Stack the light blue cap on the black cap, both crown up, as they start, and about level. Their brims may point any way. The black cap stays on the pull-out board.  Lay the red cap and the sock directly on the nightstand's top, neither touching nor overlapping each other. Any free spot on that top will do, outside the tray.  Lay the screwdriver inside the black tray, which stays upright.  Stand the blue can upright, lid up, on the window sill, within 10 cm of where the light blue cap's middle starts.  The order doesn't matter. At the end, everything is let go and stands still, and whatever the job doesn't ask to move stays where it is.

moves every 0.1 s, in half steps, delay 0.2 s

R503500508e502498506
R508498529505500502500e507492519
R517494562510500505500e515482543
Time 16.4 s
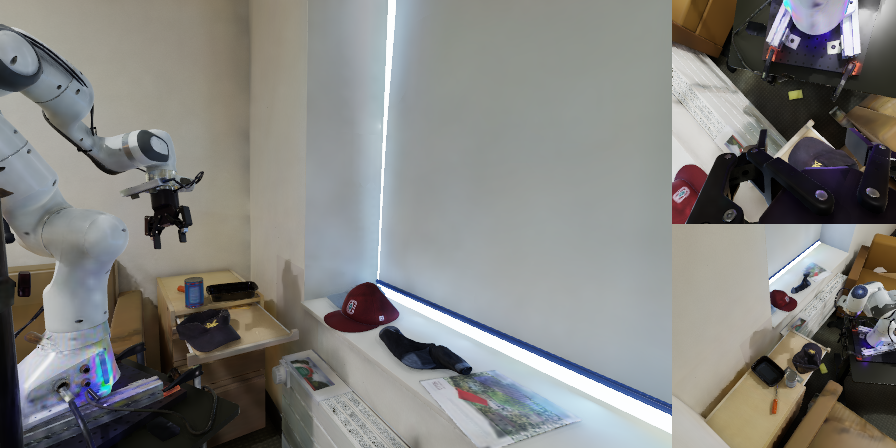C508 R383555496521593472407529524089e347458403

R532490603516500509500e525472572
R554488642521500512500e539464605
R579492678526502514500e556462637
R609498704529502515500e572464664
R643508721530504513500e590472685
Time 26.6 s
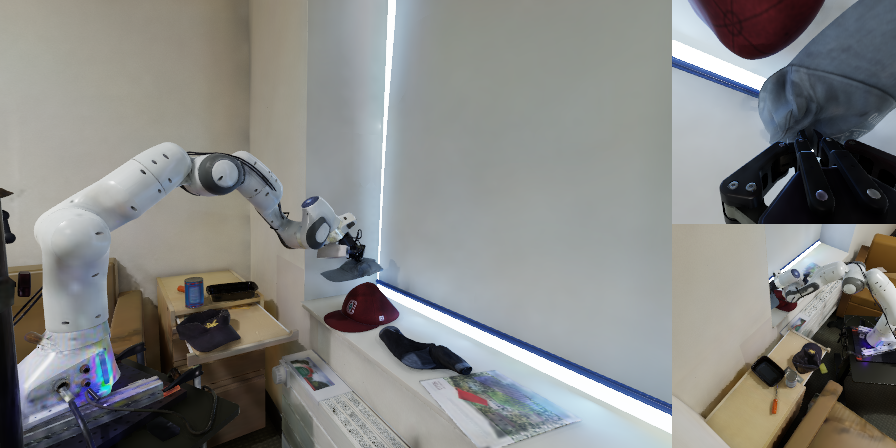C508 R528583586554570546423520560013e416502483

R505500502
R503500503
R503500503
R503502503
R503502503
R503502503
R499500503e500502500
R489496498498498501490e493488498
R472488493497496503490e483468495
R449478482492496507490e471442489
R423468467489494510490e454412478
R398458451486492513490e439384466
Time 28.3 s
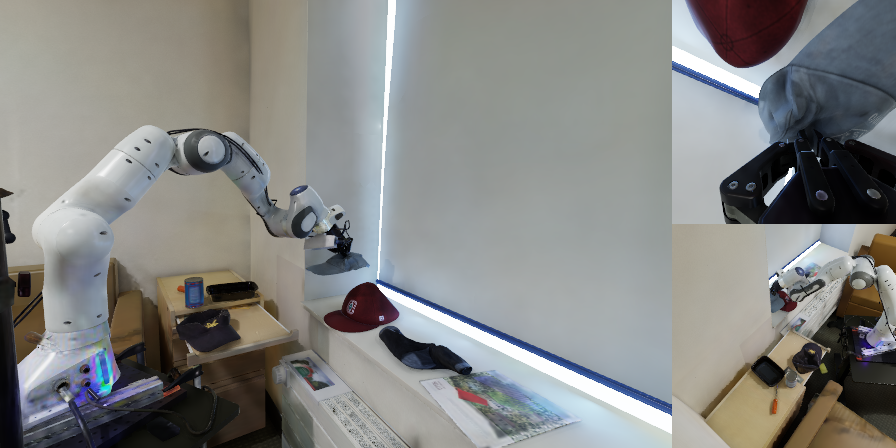C508 R509575580547576544418520553013e405483478

R330484383483488523490e406392408
R326490376484486522490e405402397
R319498368484486522490e404412387
R299508354483482525490e395418374
R288512347486482526490e391426362
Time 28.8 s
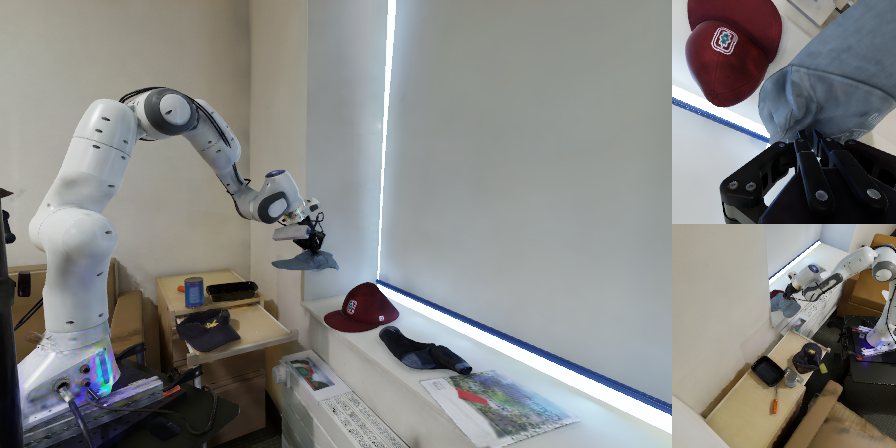C508 R480573562535585539412515545013e389464463

R288512347488480525490e393436357
R301514353490480525490e400450357
R321514368493482522490e411464366
R349512387496484518490e425476382
R380508410497486516490e441486402
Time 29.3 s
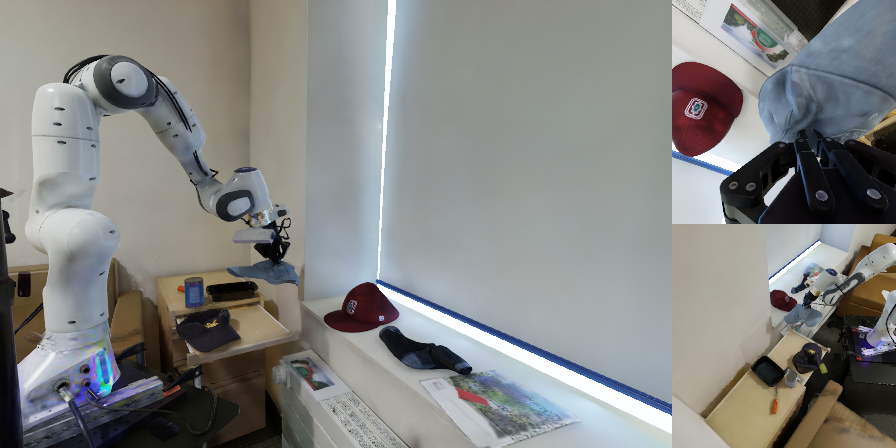C508 R447578537519592534406507535013e375455445

R415502438500490511490e457492426
R450494466501494508490e472496450
R471490485502496506490
R484488497502496506490
R488488502
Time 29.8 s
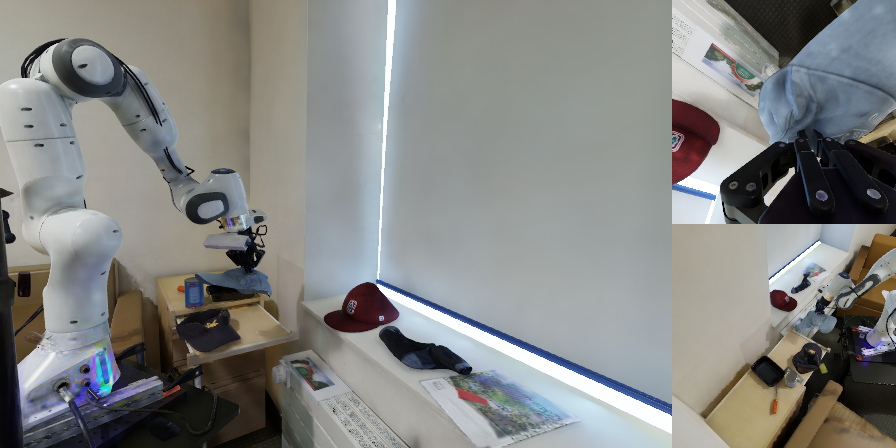C508 R433581525513594533405503530013e367452433

R490488501
R491488503
R493488505
R495490504
R499494504
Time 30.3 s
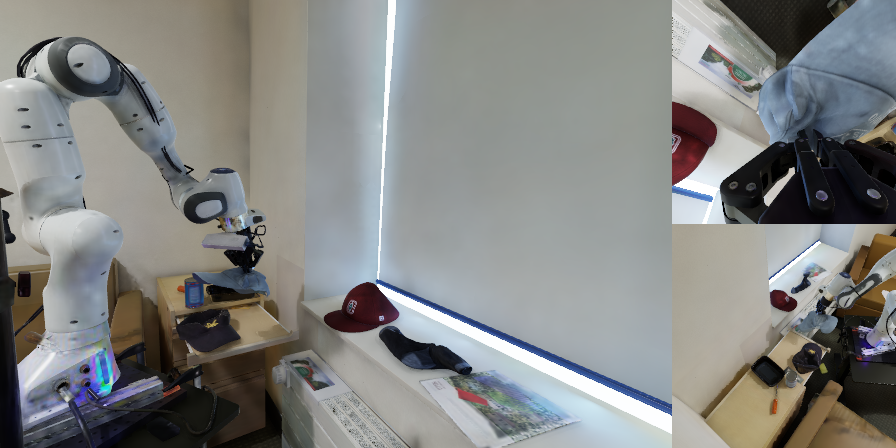C508 R432580525511594533404501529013e367452432

R501498504
hold
R503502503
R503502501
R503502501
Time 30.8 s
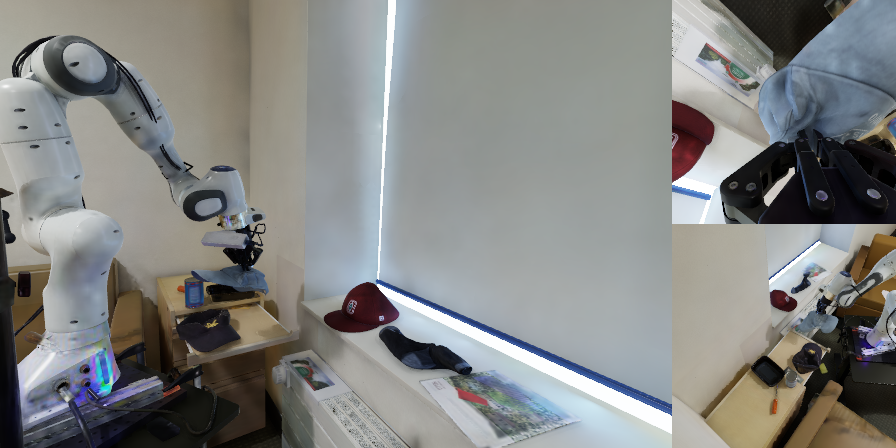C508 R431579525510594534404500529013e367452431

R503504501
R503504501
R503504501
R503504501
R503504501
R481516519506490500490
R460528537513480500490
R456532543515478499490
R451538549516474497490
R452542551517472494490
R458538550519472493490
R459540552518470492490
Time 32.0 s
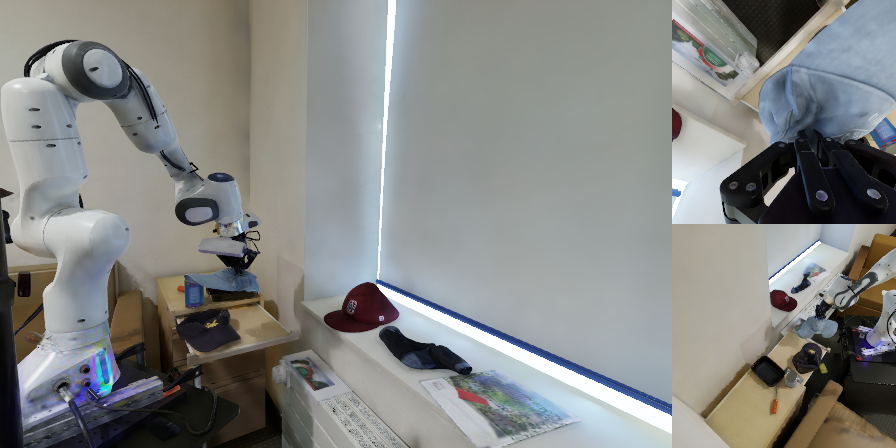C508 R421584533501590544401494515013e369453436

R460542554518470492490
R463540551516470492490
R460542554517470494490
R458544555518468496490
R458544550516470497490
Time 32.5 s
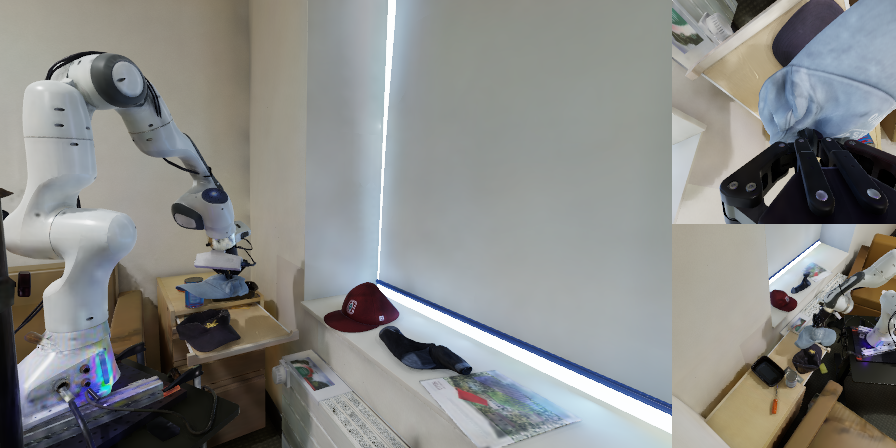C508 R410591543493583555400495495013e370454447

R456546549516470497490
R449550549518470496490
R451548547516472499490
R456558543514474497490
R465562540510478499490
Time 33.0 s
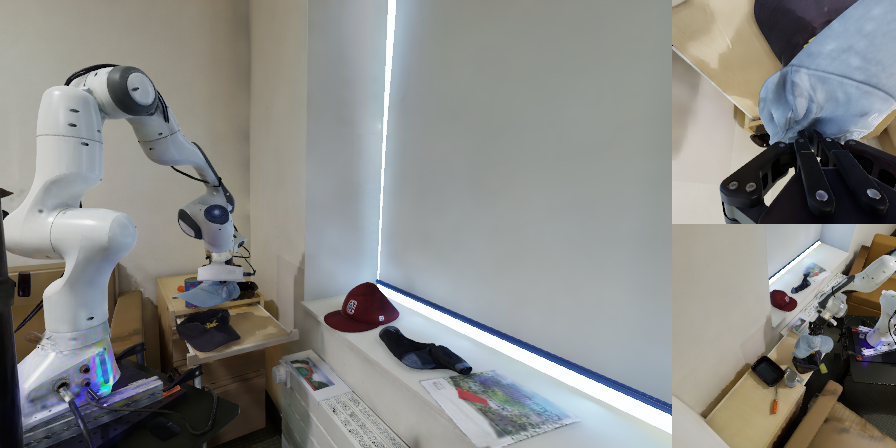C508 R400597553481575564403497475013e370458459

R472564535508482497490
R476560528504486499490
R483550519502490499490
R489544510
R494538502
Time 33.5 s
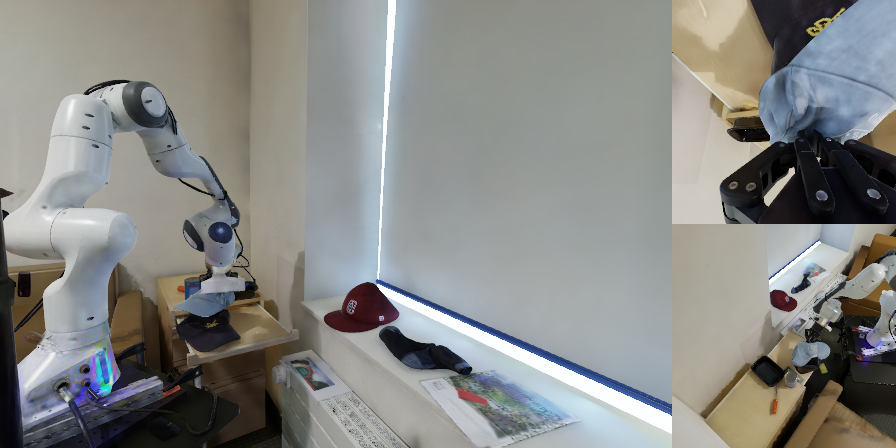C508 R394606561474571566407500463013e370463470

R497534497
R498532494
R497530492
R497528492
R497528492
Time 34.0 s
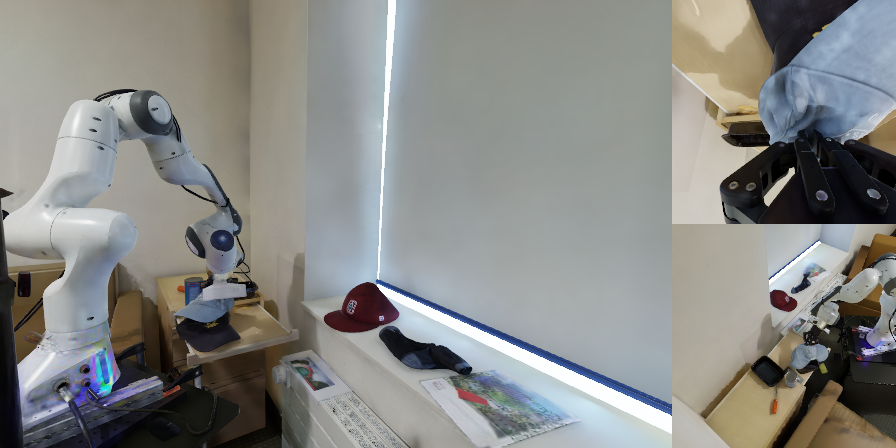C508 R394611562473570566408501462013e370467476

R497524492e495512517
R497518491e496508512
R499514490
R498510488
R498508488
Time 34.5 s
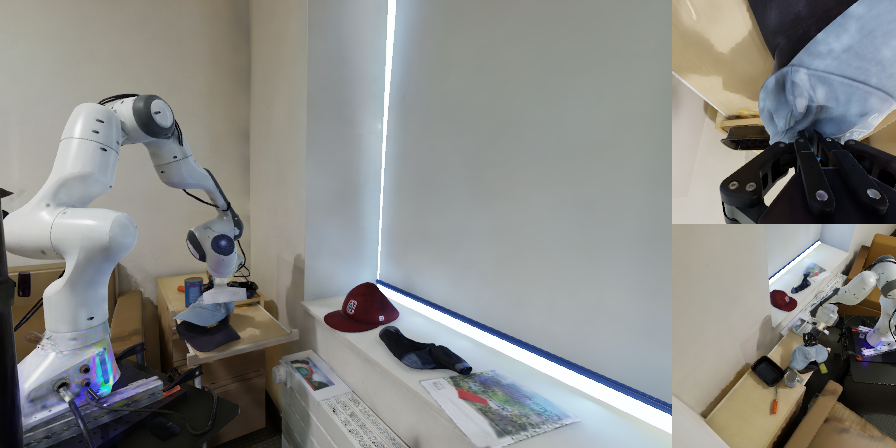C508 R394614563473570566408500461013e370468479

R498506488
R498506488
R498506488
R498504488
R496504489
R497504491
R497504491
R497504491
R497504491
R497502491
R497502491
R497502492
R498502494
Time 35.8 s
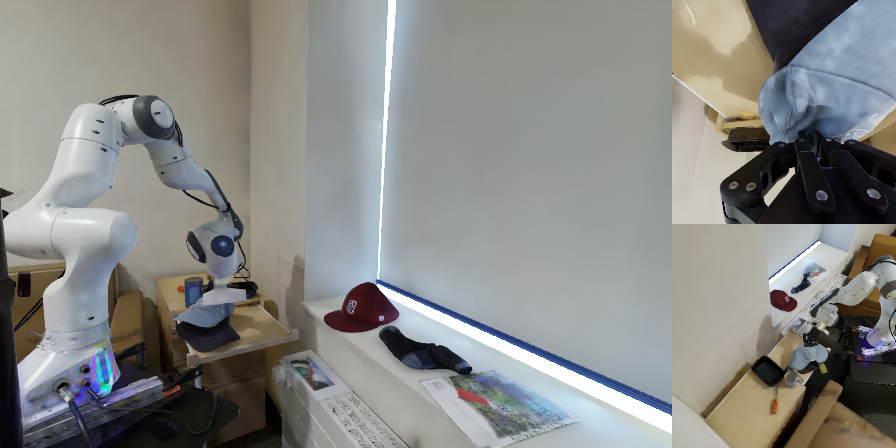C508 R394615562473570566407500462012e369469479

R499502496
hold
hold
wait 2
R500500500499500498540
R501500502499500498540
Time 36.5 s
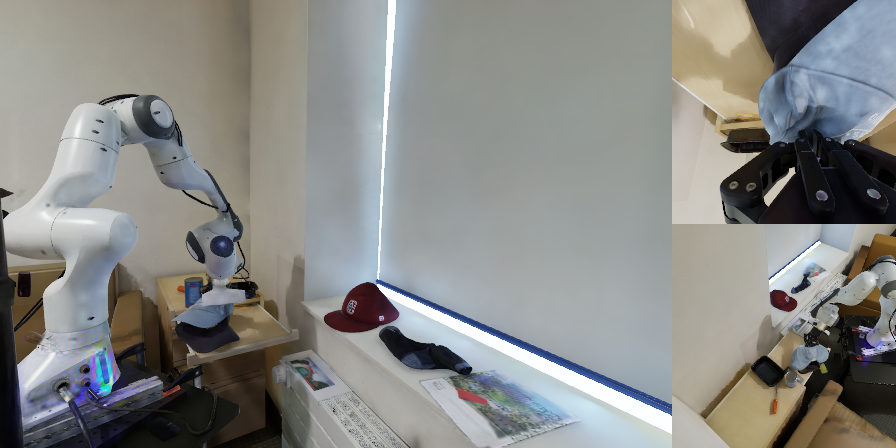C508 R394615561473571565407499462012e369468479

R501500502499500498540
R505496509501500497540
R508490516504500499540
R508490516504502499540
R515466499504502499539
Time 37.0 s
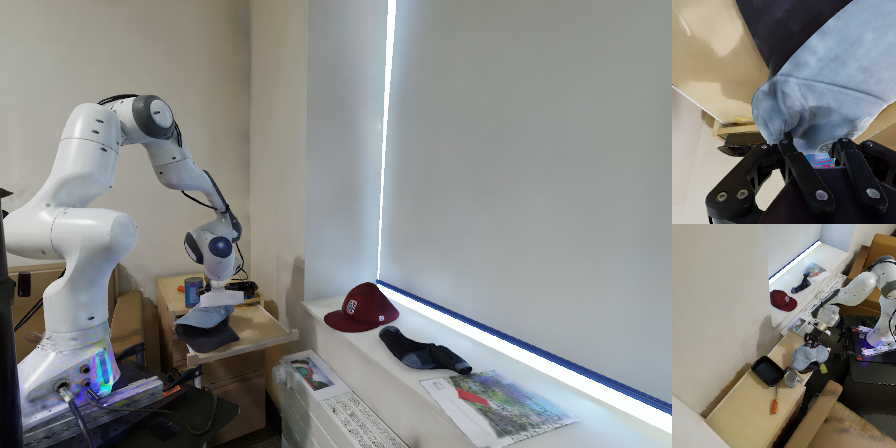C508 R393616559473572564408499462050e369468478

R521444480502502499529
R520410472502502499520
R515382463503500501511
R505360465
R496350465503502508500
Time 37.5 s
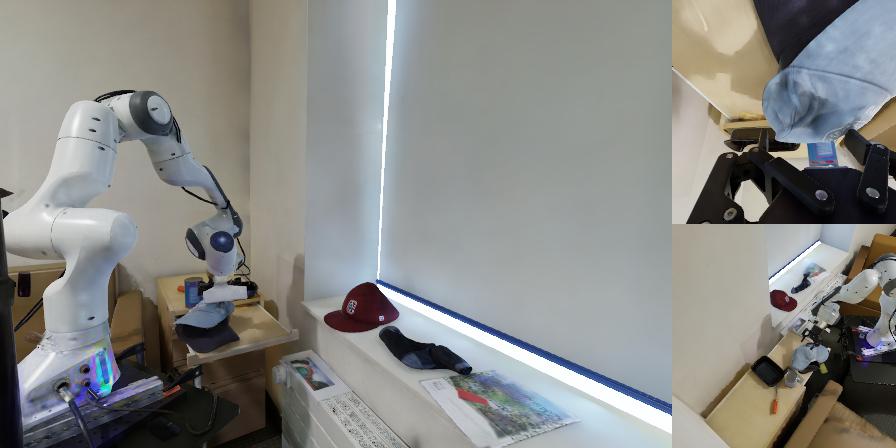C508 R397609559475572564408503461089e370464472

R493354467501502508500
R490362465501502508500
R488404470501502508500
R486444473501504508500
R487478475498502507500
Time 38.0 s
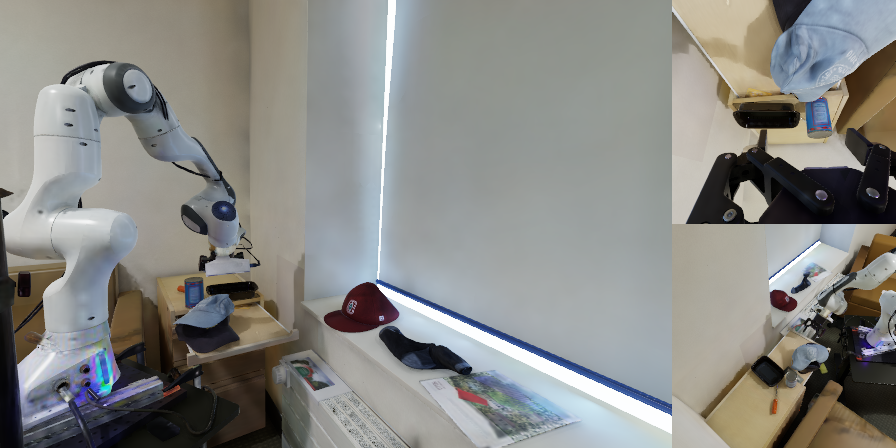C508 R399585556475571565408503461089e371455452

R488498479496502506500
R492504484496502506500
R494502489496502506500
R495498491
R496496495
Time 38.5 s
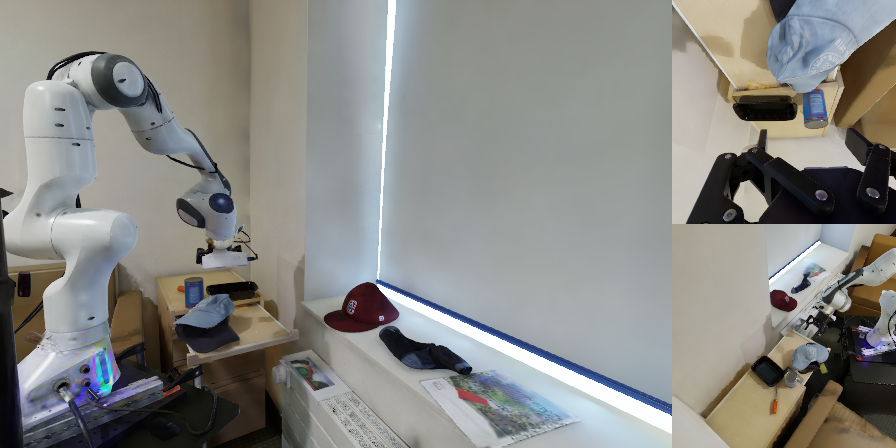C508 R398583554474571566407501462089e371454445

R499494498
R499494498
hold
hold
hold
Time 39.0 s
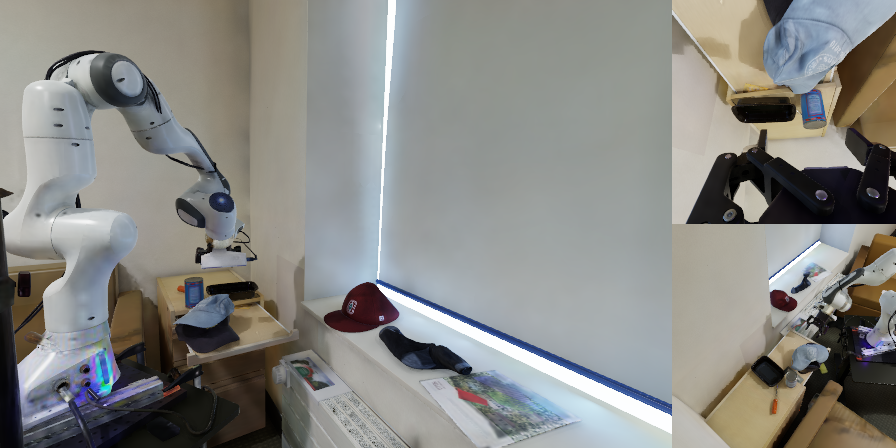C508 R397582553474571565407500463089e371454444

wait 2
R499502504e500502506
R499502515497496499500e499502515
R496502531494492496500e495506529
R493504553491488493500e494510549
R487506579488484489500e489516572
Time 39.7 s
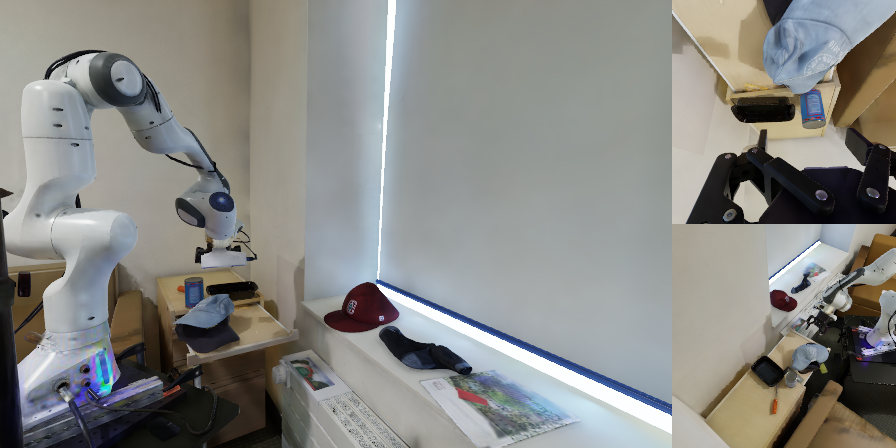C508 R397582553473572564408500461089e371454445

R484516601482482485500e485522596
R480528619479480482500e481532617
R471540635476478479500e476542633
R458550648474478475500e472552645
R447558658473478471500e468562651
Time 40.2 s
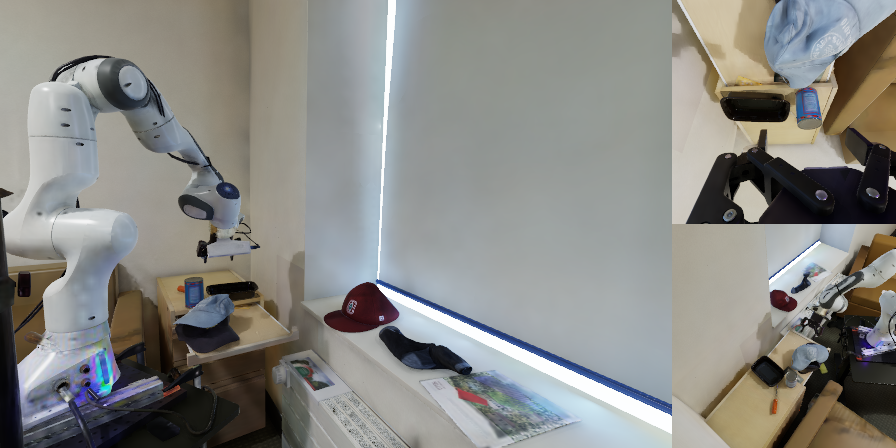C508 R393580566470578555414503449089e369456453

R431566668477478470500e464574652
R416572673481478469500e461584651
R402578674484480467500e460594647
R390582672487482469500e460604641
R378586667492482471500e457612633
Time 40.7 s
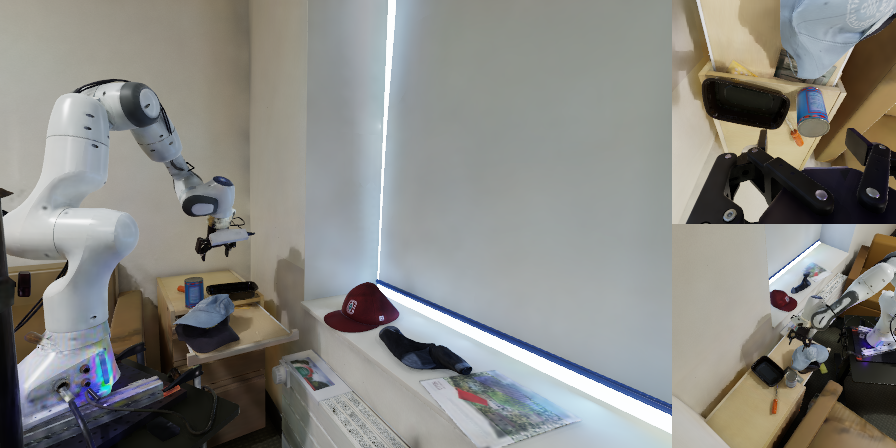C508 R379585591478590538425509435089e363465473

R369588660497484473500e459618624
R365590648500486477500e459622614
R363590636504488480500e461622602
R364588621507490485500e464622591
R370584609509492489500e466618579
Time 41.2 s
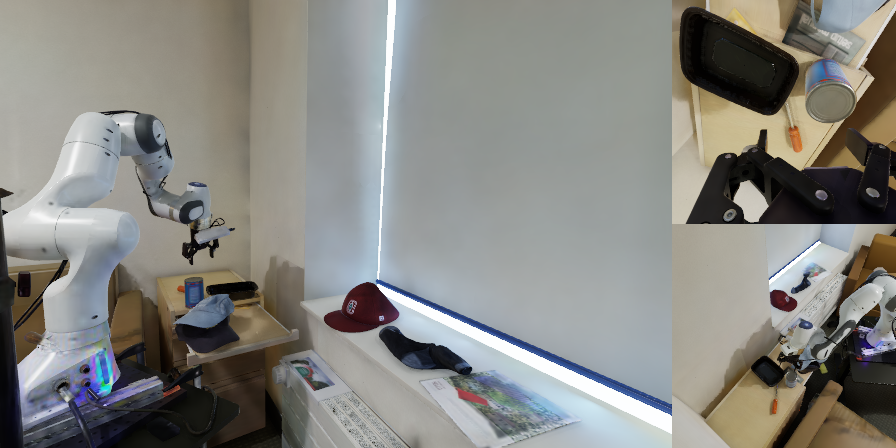C508 R355595615492594533436520426089e356479490

R378578593509494490500e471612569
R392570580509496495500e474604558
R407562566509496497500e478594548
R428556555508498499500e484580539
R449546541e492564530
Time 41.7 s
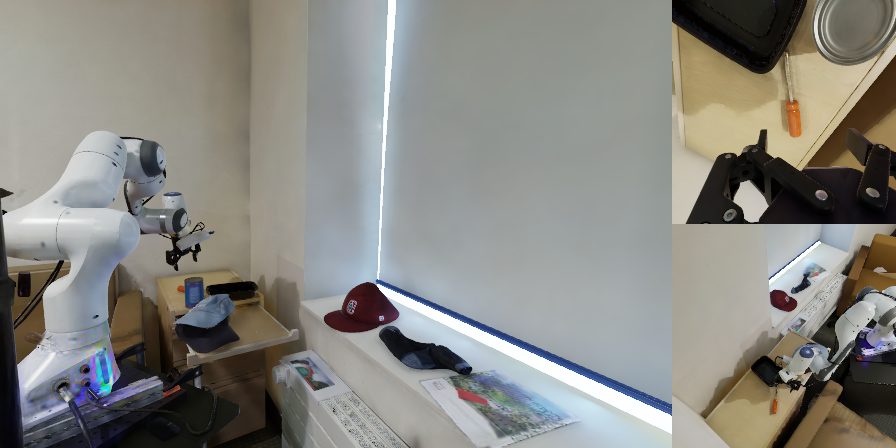C508 R334604628498593537442529424089e350493499

R467540528e495550523
R479532520
R486530513
R487528511
R488530508
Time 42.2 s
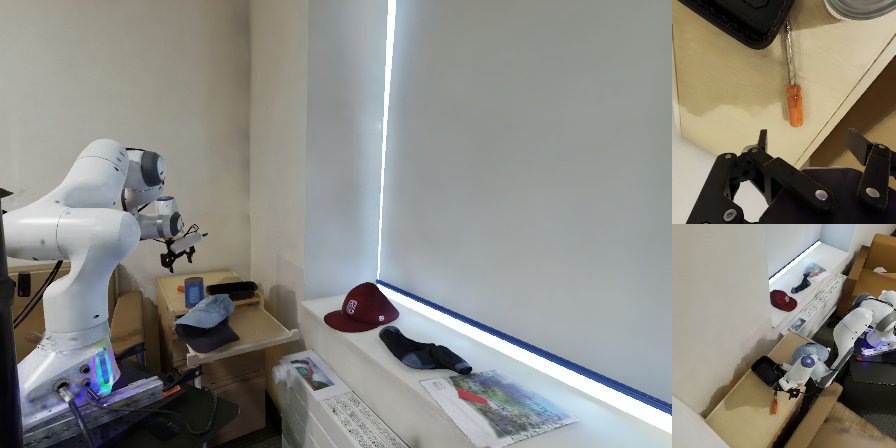C508 R329606632499592539443532424089e348499502

R487530506
R487528506
R491520505
R496510506
R499500504
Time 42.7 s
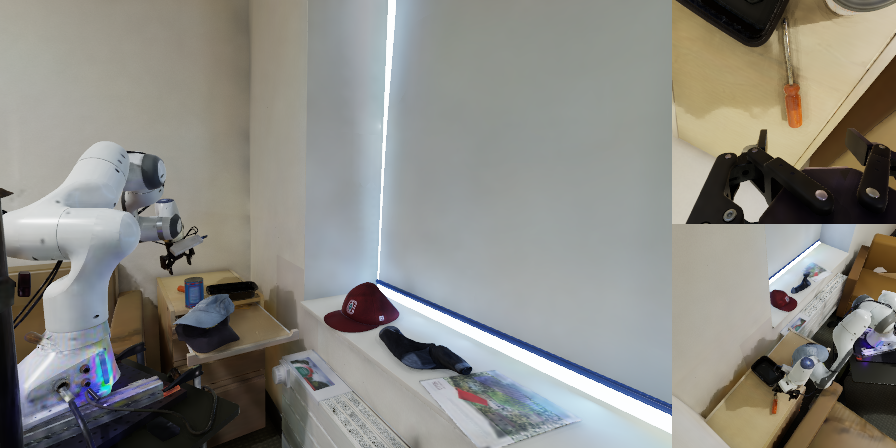C508 R327610633498592539443531424089e348501503

R501494502
R500494500
R499496496
R500498494
R500500494
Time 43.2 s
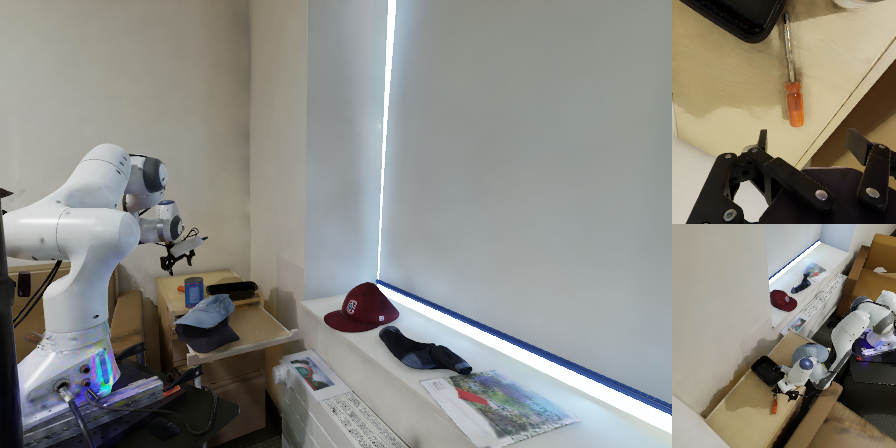C508 R327610634497592540442531425089e349502504

R500500494
R500500494
R500500494
R502500493
R506528504496508501468
R510554516493516505468
R511560519493518505471
R512576534493516505481
R508580542497514503491
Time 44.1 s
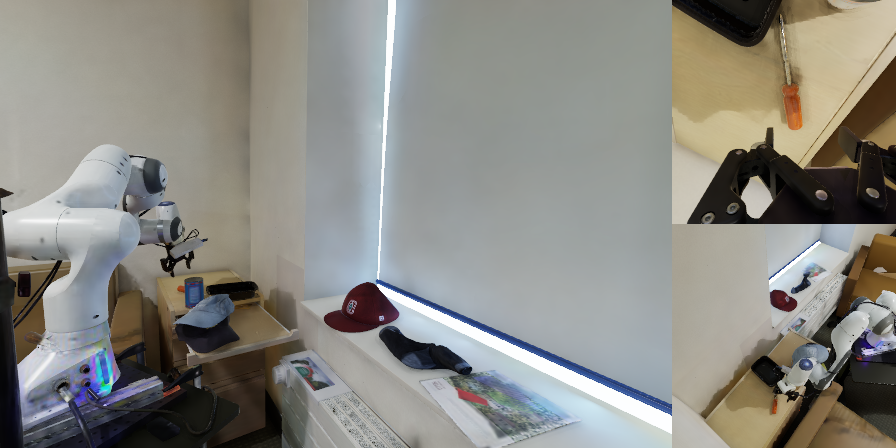C508 R328614634498593538439528426066e349506505

R506580547497512503500
R504566543499510503500
R501556540500508500500
R500546536
R499538532
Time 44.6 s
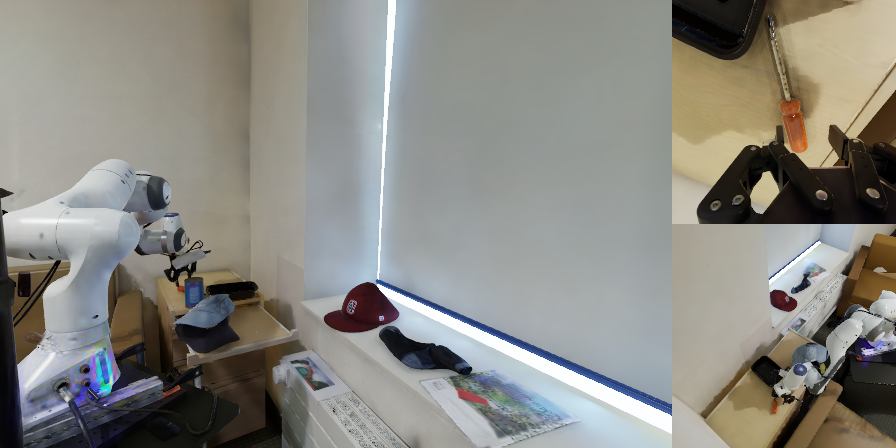C508 R329627637498594535434525429057e349518509

R500532530
R500528525
R500526523
R501524521
R501524521
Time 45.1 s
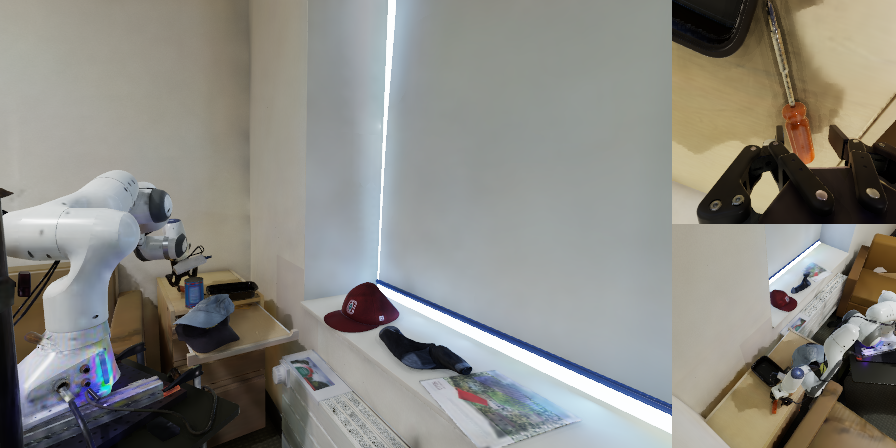C508 R329632640498593535433525430057e349527510

R502522518
R501518516
R502512512
R501508510
R501504508
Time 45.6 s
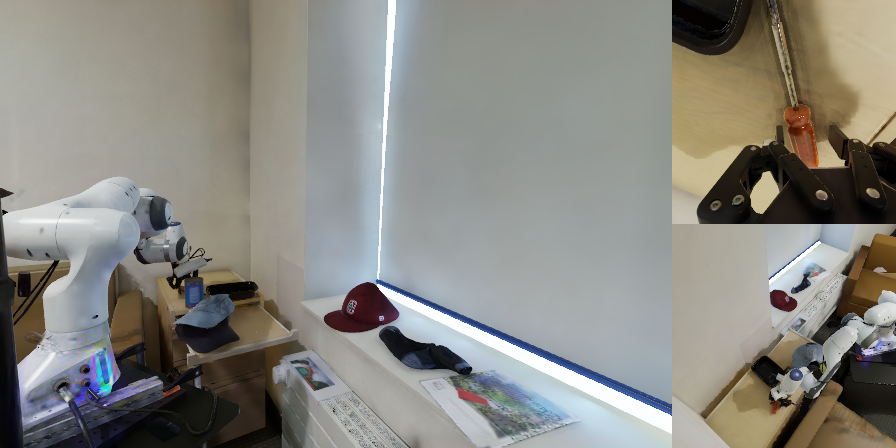C508 R329635642498593536433525430057e349532510

R501504508
R502504506
R502504506
R499504504
R496504501
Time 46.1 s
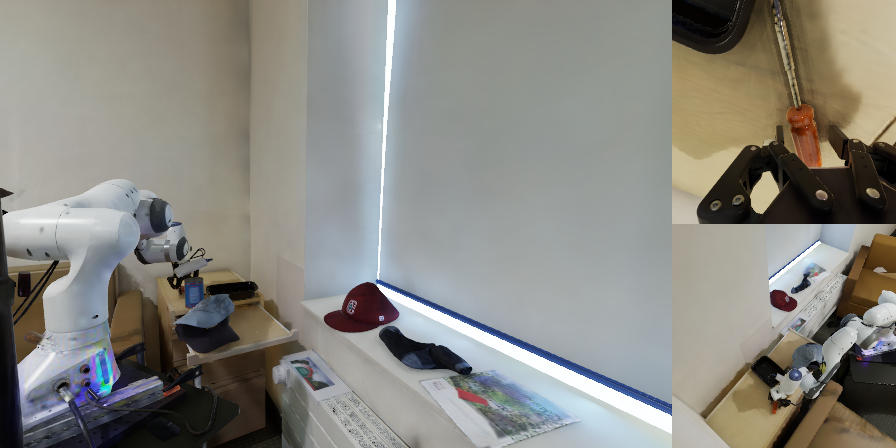C508 R329635643498593536433525430057e349534510

R496502501
hold
hold
R503502497
R503502497
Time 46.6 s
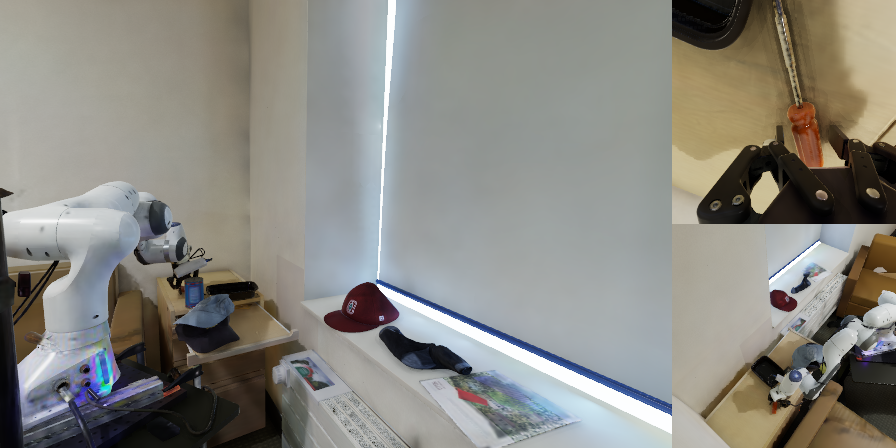C508 R328635644499593536433526431057e348535510

R503502497
R503502497
R503502497
R503502497500500500460
R503502497500500500460
R503502497500500500460
R502496495500500500460
R501496496500498500465
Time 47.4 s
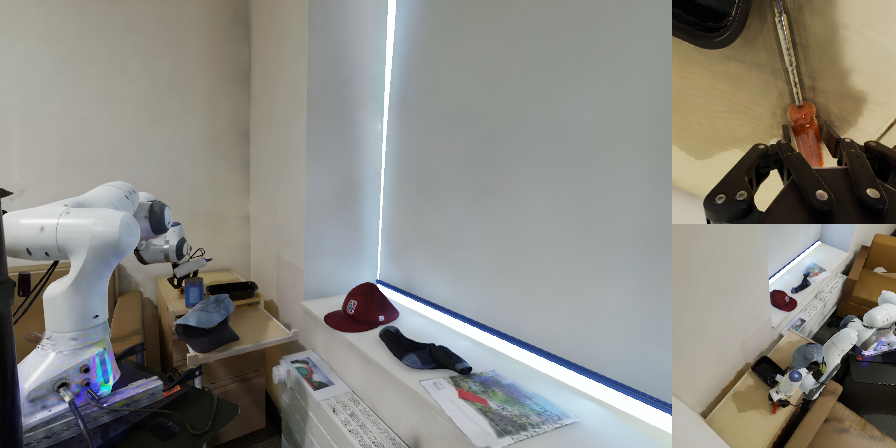C508 R329635644499593536433526431035e348535510

R501496496500498500468
R490492491500498500468
R483486487500498500468
R476462479
R469440473
R475404471
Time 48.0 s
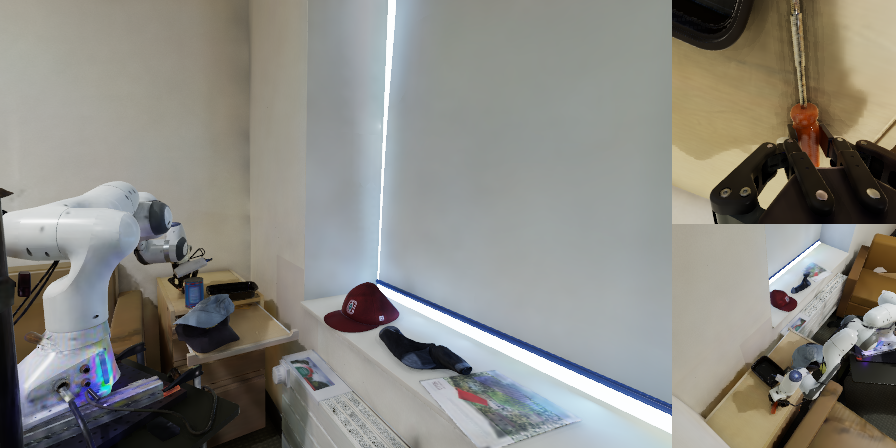C508 R328635643499593536433526431032e348533510

R485372469
R496388472
R503420473
R503456473
R502480476
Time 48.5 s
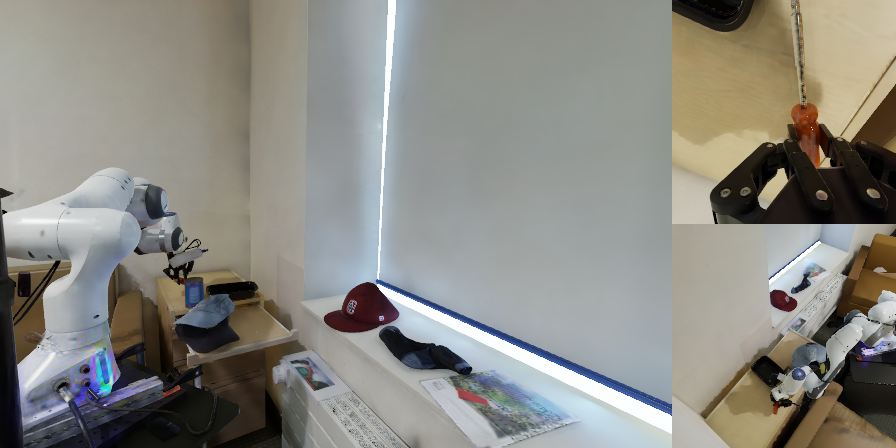C508 R325621642499593537433526431032e346522509

R498486482
R496484489
R495480491
R495486493
R498492494
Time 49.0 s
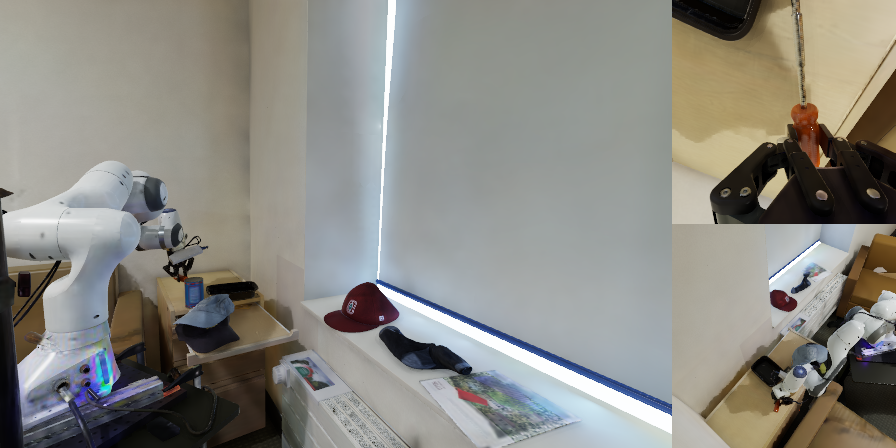C508 R325619639499593536433526430032e346517508

hold
R502506499
R503506501
R501506504
R502502506
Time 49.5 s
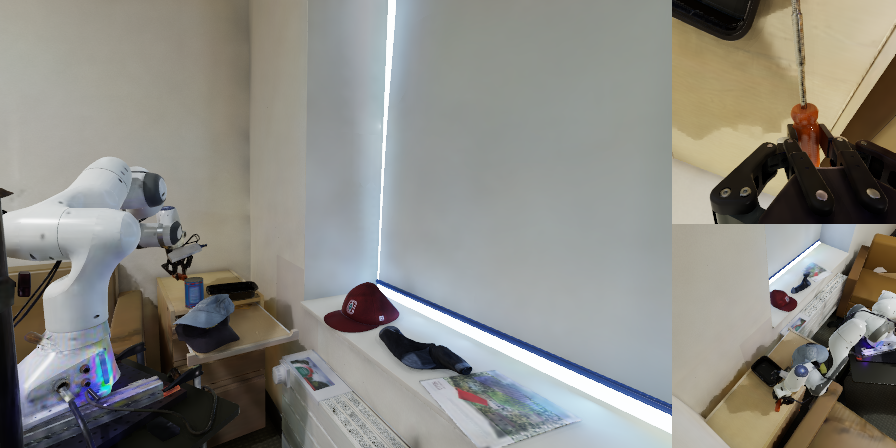C508 R325618638499593536433526430032e346514507

R500500506
R500500506
R500500506
R500500506
R500500506
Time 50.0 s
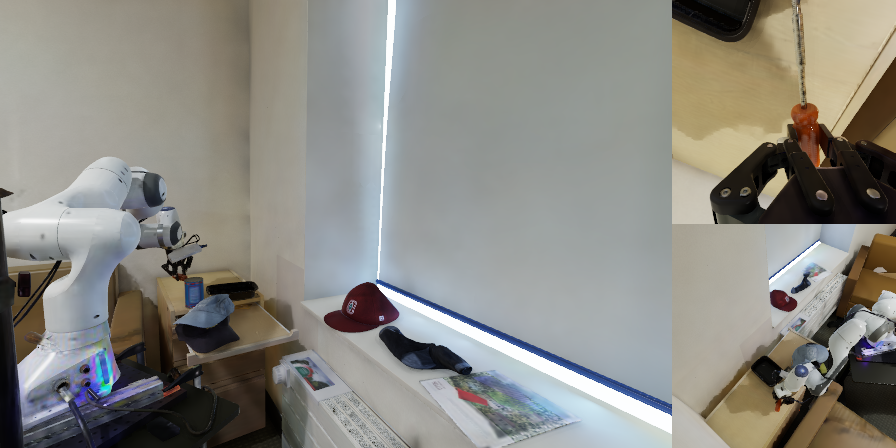C508 R325618638499593536433526430032e347514507

R525488498498492501490
R552476490498482501490
R567470485496476501490
R579462472495470504490
R580456462495466504490
R575452455493464505490
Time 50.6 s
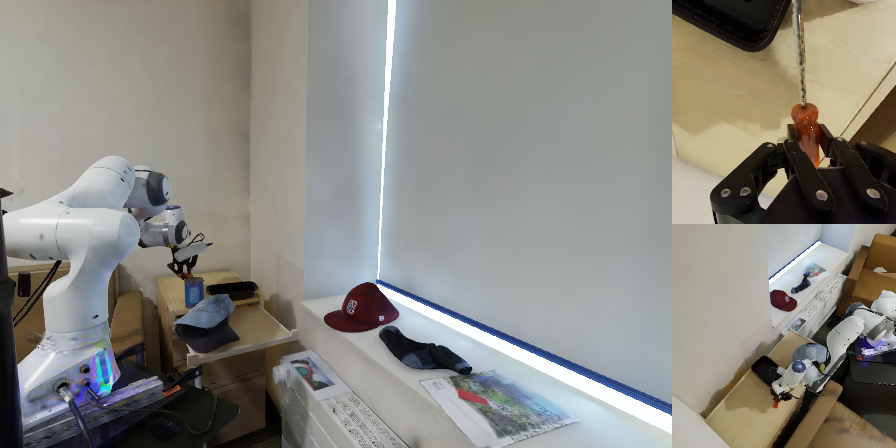C508 R334616639498593536438527426032e351511507

R548462456495470504490
R547464454493468505490
R549468451493464505490
R559468450491462505490
R550474455491468505490
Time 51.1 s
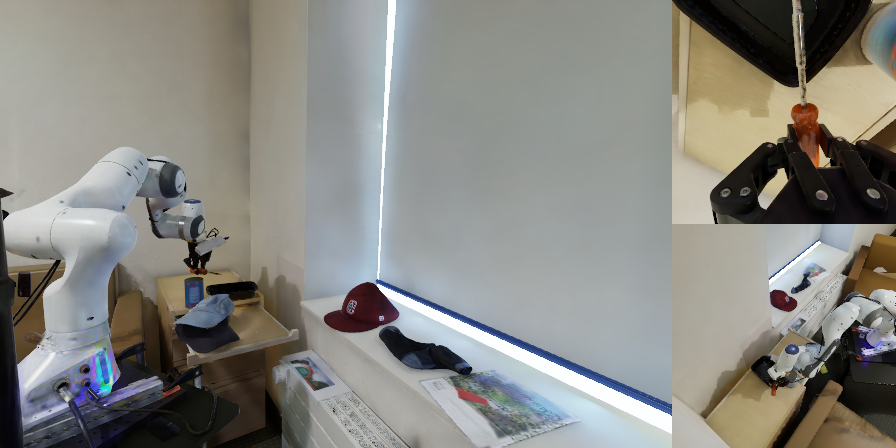C508 R349610636492594534451526417032e363504506

R555478458491468505490
R556486461491464505490
R563490461492460507490
R546492467492466507490
R540512480494470508490
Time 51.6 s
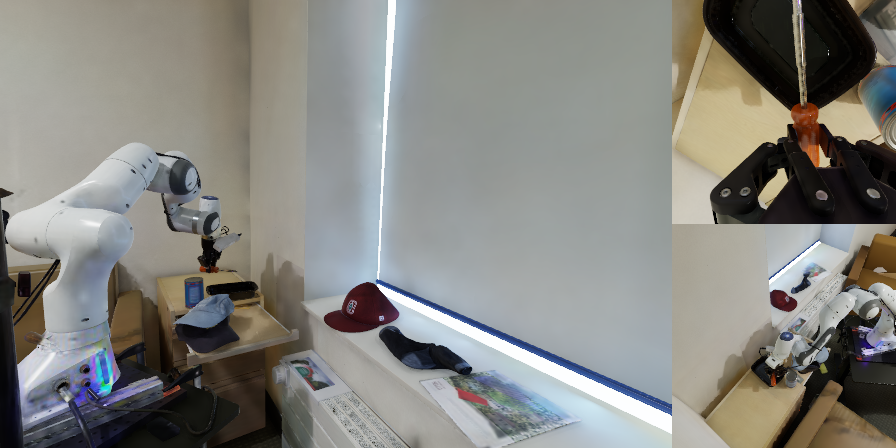C508 R364607632487595529467523409032e373501504

R533534493494470508490
R531552504494468508490
R518548511497474510490
R508564518500482511490
R497568522500486511490
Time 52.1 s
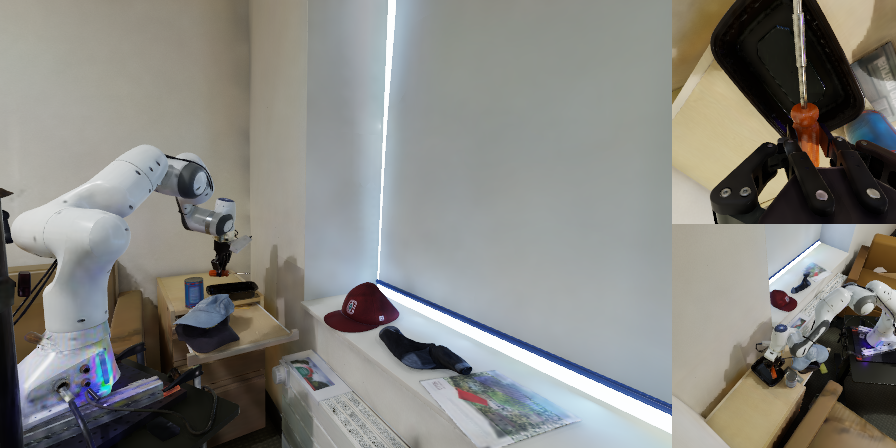C508 R375612629484596523481520404032e380504504

R489568523500488511490
R486562522501490508490
R488548521501492508490
R487538517501492508490
R487528517502492506490
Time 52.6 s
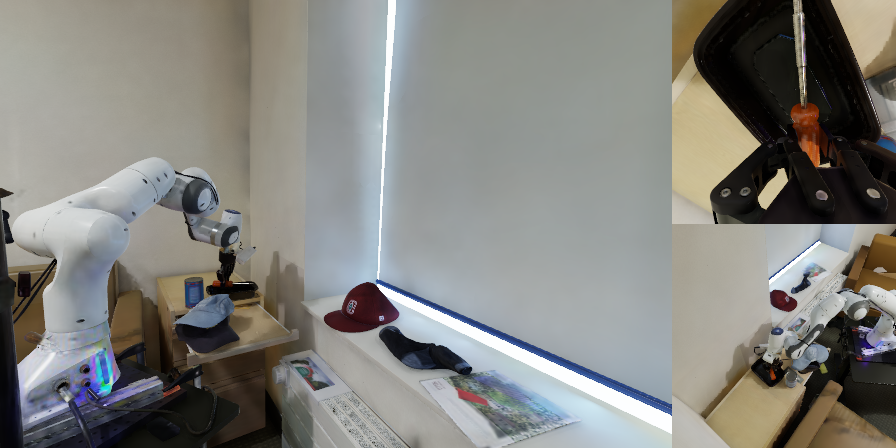C508 R377625631482596522483519403032e382514507

R486524513500492506490
R485522512500492506490
R486520509500492506490
R488520508500494506490
R487520506500494506490
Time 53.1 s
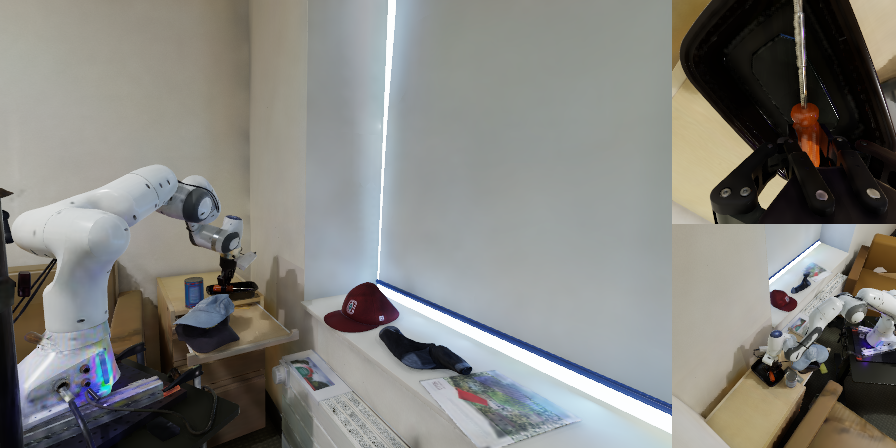C508 R377629632481596522484519403032e382520508

R487516506500494506490
R487512506501492504490
R486506507501492504490
R487502506501492504490
R487500506501494504490
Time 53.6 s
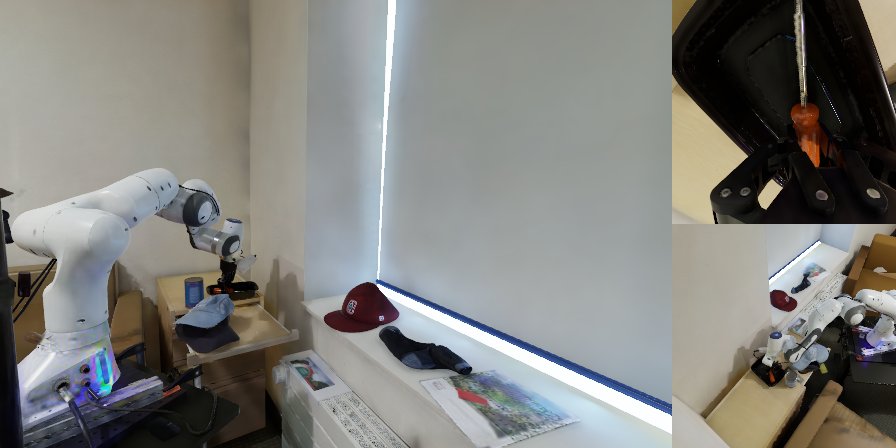C508 R377632632481596522483519403031e381522509

R489500506501494504490
R491502503499494504490
R492502501499496504490
R494502500
R496500501
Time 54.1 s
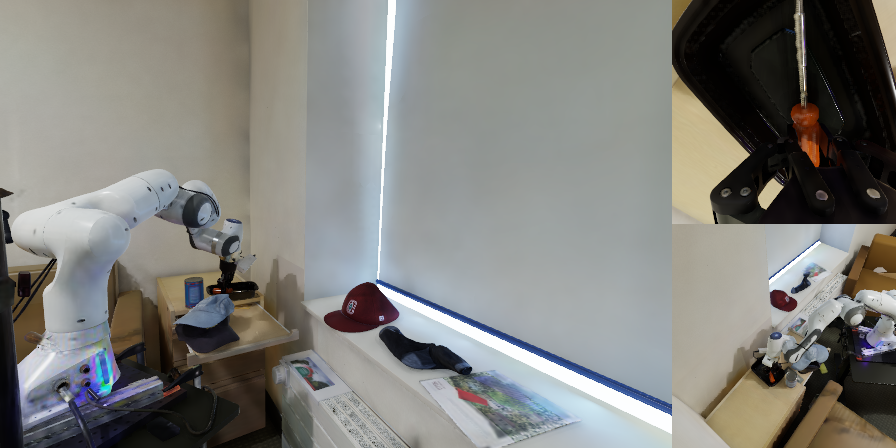C508 R376632633480596522486519403031e381523509

hold
hold
hold
hold
R499498498500500500514
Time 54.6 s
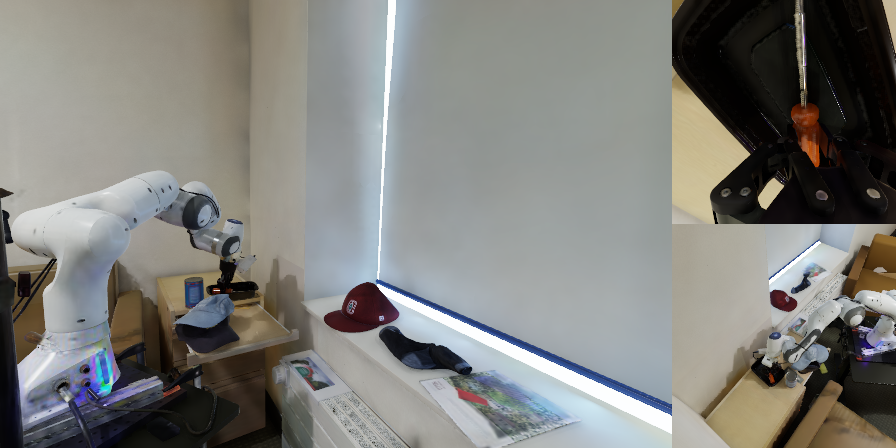C508 R376632633478595522486519403031e381524509

R499498498500500500511
R499498498500500500511
R501498497500500500505
R509462489
R517424481
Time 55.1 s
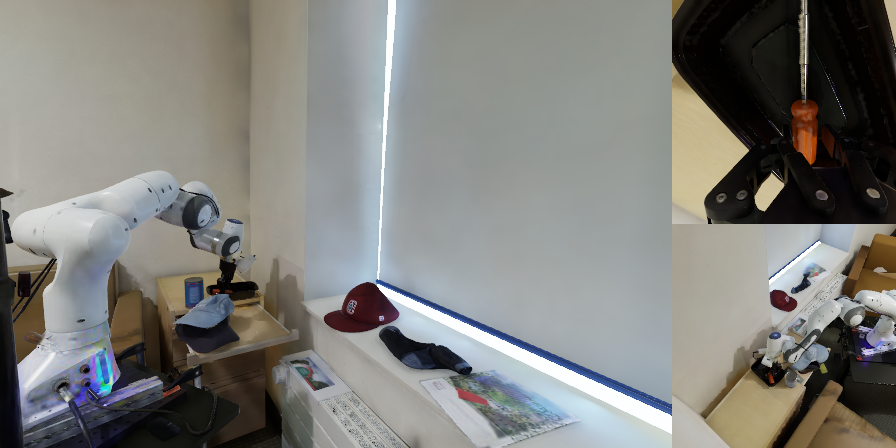C508 R375632633478595522486519403043e382523509

R517380477
R515348469
R510340461
R506344456494500500500
R502396457493500498500
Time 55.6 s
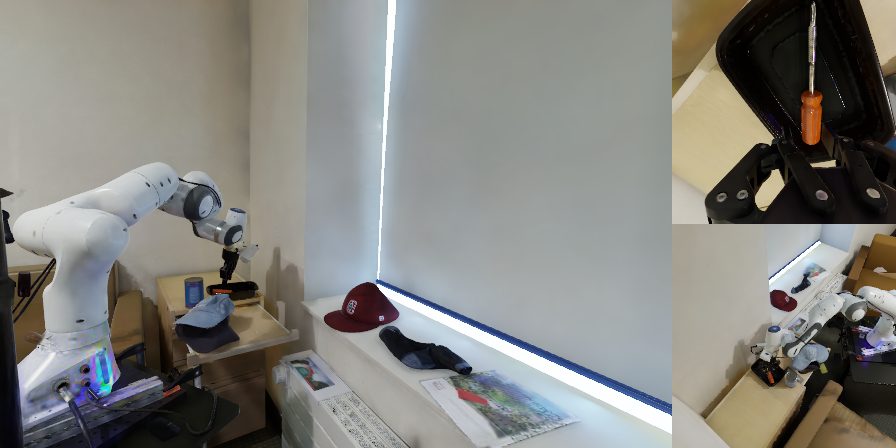C508 R378614635477594524486522403042e383514507

R501446460493500498500
R500488464495502498500
R498510471
R500514475
R502506480
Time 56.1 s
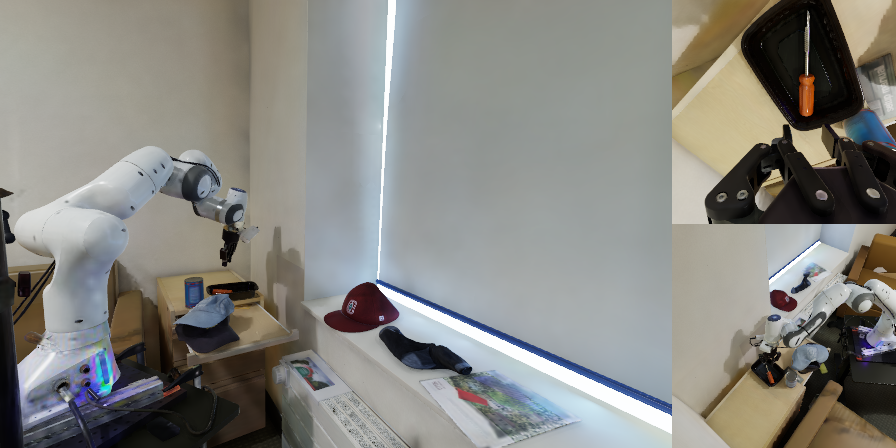C508 R379600632477595522487520403042e384503503

R502500489
R502494493
R501494496
hold
hold
